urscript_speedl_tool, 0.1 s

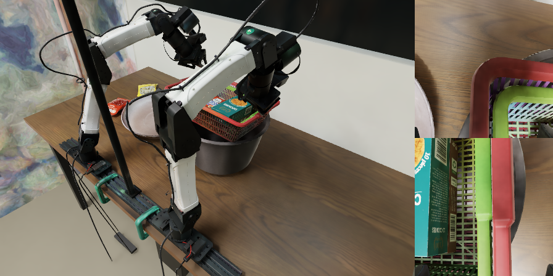R 145 409 646, 10 86 50, 70 29 -65, 61. L -26 435 972, 51 78 35, 78 -25 -57, 59. Camera 759, 1 64 77, 100 -1 0

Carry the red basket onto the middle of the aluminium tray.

speedl(in_tool([-0.013, 0.024, -0.006, 0.04, -0.03, 0.02]), a=5) # right
rq_move(85) # right
speedl(in_tool([0.000, 0.000, 0.000, 0.00, 0.00, 0.00]), a=5) # left
rq_move(83) # left
